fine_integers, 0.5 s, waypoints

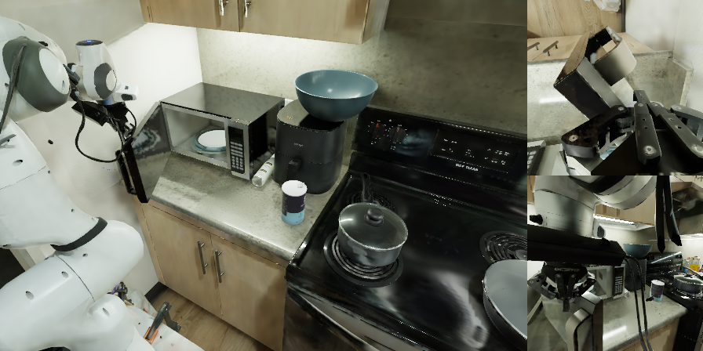R 477 453 257, 15 10 -98, 7 99 11, 0. Camera -117 -436 771, 71 39 -58, 48 -88 0
47683,45265,25678,1117,29933,1598,0

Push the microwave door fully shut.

52850,37561,26045,674,28950,1658,0
